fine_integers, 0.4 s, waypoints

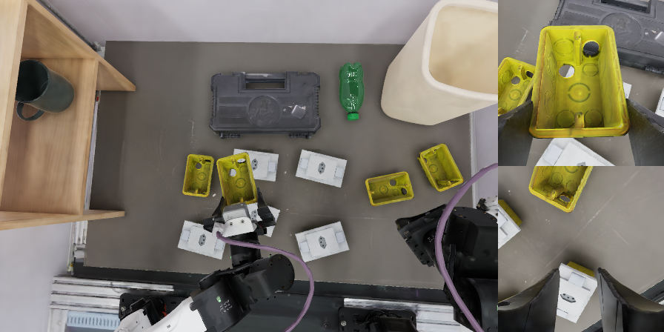R 267 -308 194, 39 -16 -91, -75 -63 -21, 34. L 318 57 221, 94 21 -28, 25 -97 9, 75. Camera 314 -1 861, 11 6 -99, 4 -100 -6
26673,-30754,19360,-27320,13420,-6715,3427,31804,5737,22101,-24217,-3853,-18350,7529

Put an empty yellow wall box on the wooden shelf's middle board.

27922,-31524,17435,-26680,14670,-6084,3450,31572,13726,24567,-22539,-5925,-17213,3430
